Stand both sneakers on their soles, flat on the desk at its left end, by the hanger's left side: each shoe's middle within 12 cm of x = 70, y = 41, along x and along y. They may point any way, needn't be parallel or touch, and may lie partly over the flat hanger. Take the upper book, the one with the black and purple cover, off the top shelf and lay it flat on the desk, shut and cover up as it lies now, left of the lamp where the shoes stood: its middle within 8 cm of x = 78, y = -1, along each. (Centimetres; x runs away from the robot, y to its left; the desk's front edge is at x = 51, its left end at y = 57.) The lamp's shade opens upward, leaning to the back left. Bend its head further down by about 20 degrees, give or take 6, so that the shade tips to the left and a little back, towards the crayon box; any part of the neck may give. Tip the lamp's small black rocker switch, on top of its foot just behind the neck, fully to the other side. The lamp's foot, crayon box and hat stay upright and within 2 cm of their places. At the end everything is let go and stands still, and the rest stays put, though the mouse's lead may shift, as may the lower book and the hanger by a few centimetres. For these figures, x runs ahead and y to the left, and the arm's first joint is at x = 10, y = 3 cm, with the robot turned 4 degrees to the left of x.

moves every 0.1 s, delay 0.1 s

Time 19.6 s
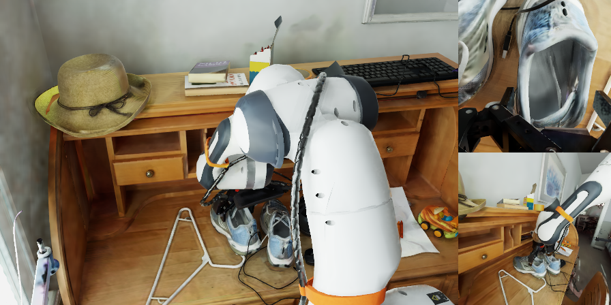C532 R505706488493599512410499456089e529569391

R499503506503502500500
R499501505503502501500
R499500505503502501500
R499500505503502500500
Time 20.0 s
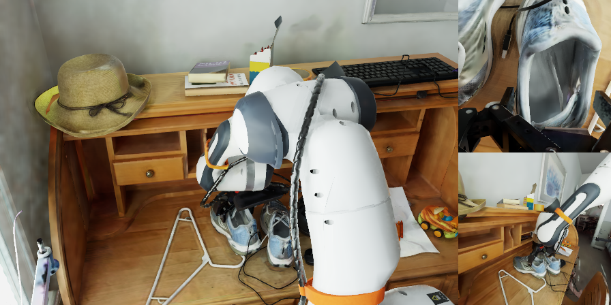C532 R505707488493599513410499457089e529570391

R500500503
hold
hold
hold
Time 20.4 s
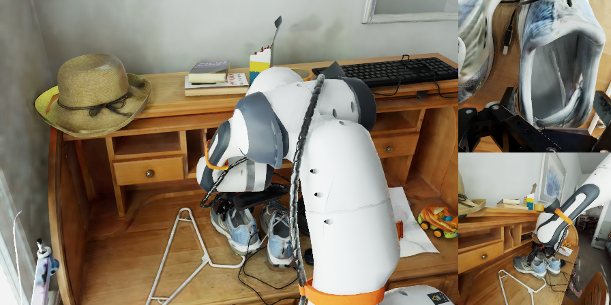C532 R505707490493599515409500458089e529570392

hold
R500500498
R500500498
R501500498
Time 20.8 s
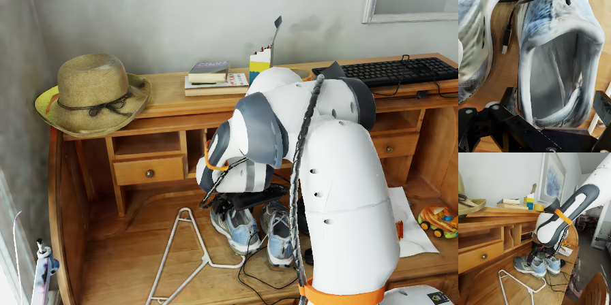C532 R505707490492599515409500458089e528571392

R502500498
R502500499
R502499499
R502499500
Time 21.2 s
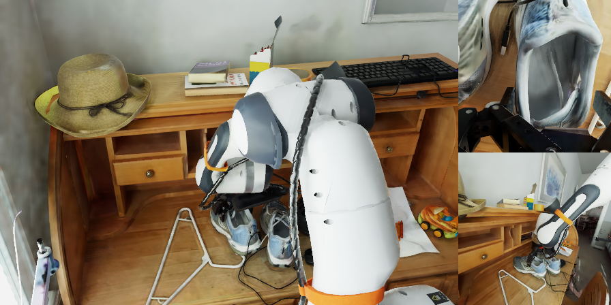C532 R504708489493599515409500458089e528571392

R502499500
R502499500
hold
hold
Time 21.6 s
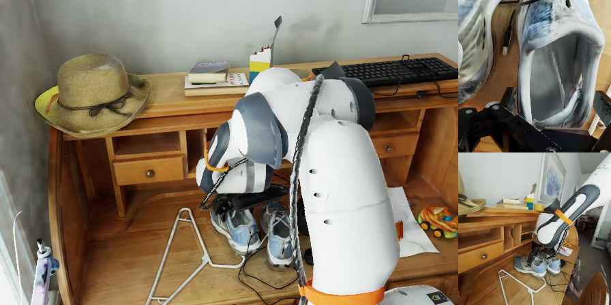C532 R505708489493599516409500458089e528571392

hold
hold
R500499499500500500460
R500499499500500500460
R500499499500500500460
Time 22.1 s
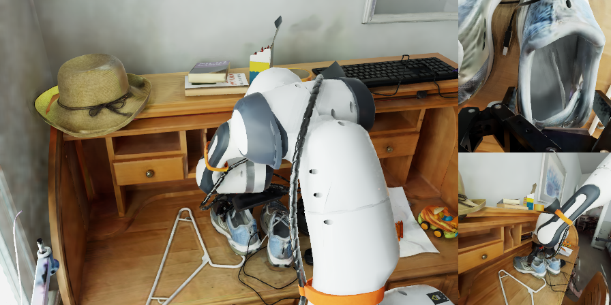C532 R505708489493599516409500458081e528571392

R499499499500500501460
R499499499500500501460
R499500499500500501460
R499500499500500501460
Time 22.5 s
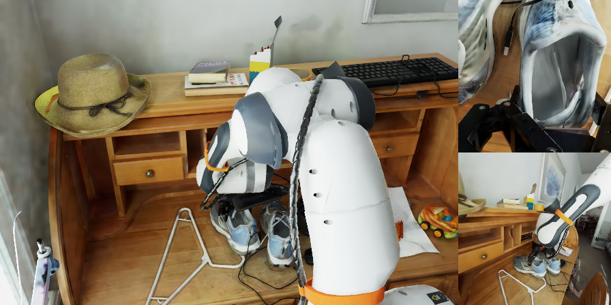C532 R505707490493599516409501458074e528570391

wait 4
R492478491
R486457482
R474446473500495500490
R466442465499491500490
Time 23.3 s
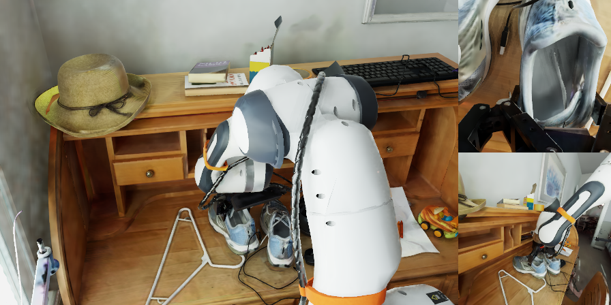C532 R503704488492598516410500457073e528568389

R463456461498487499490
R464473462498484498490
R467486466499483498490
R468494470499481498490
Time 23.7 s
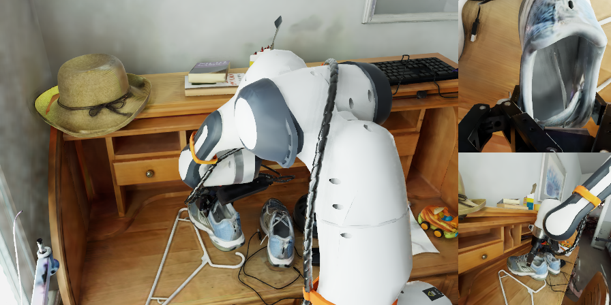C532 R490692477489598515416499446073e529560379

R467495473499480498490
R467494477500480498490
R466493478500480498490
R465492477501480498490
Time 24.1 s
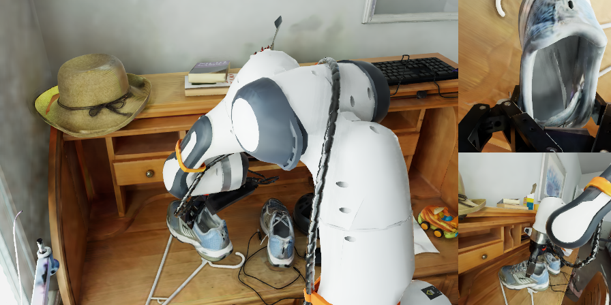C532 R479693467488599512427499432073e528558376

R465492477501481499490
R465492477501480499490
R464492478501480499490
R465492479501480498490
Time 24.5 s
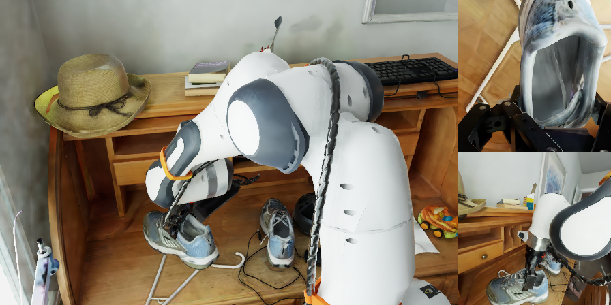C532 R467693458486598509441499419073e526558374

R464492479501480498490
R464492478500480498490
R465492478500480498490
R464495479500479498490
